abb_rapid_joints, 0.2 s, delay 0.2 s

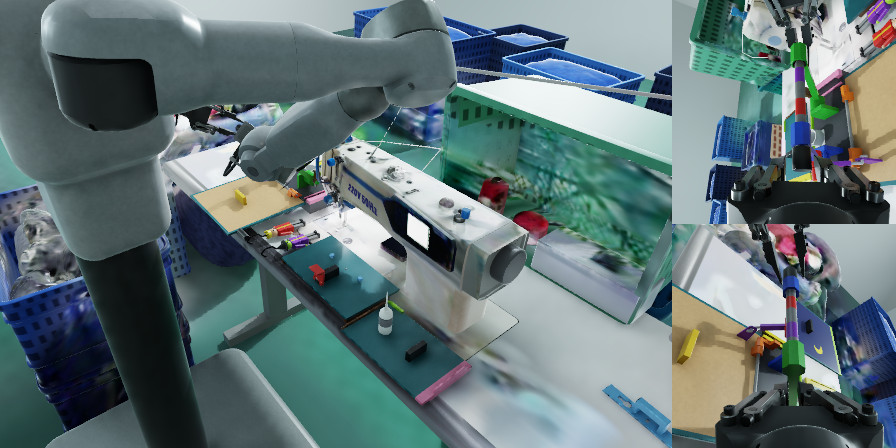R joints 24 68 -103 112 45 -19 36, 419 162 151, 50 71 -50, 71 0 71, 12. L joints -67 32 126 -113 28 -21 8, 397 324 176, 75 -50 -44, -50 1 -87, 33. Camera -124 -763 711, 50 65 -58, 80 -61 0
T_ROB_R: MoveAbsJ [24.1,68.2,-103.3,112.0,44.8,-18.7,35.8], vmax, fine, tool0;
T_ROB_R: g_MoveTo 11.9;
T_ROB_L: MoveAbsJ [-66.7,31.5,125.6,-113.1,27.5,-20.8,8.4], vmax, fine, tool0;
T_ROB_L: g_MoveTo 32.7;

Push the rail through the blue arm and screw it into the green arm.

T_ROB_R: g_MoveTo 4.8;
T_ROB_L: MoveAbsJ [-66.6,31.5,125.6,-113.1,27.5,-20.8,8.4], vmax, fine, tool0;
T_ROB_L: g_MoveTo 16.0;
